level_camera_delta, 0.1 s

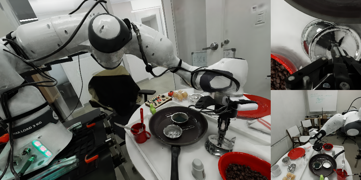R 270 467 378, -22 97 -13, 61 24 76, 2. Camera 506, -10 35 93, 96 26 0

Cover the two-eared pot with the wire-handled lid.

R503488512499500490498
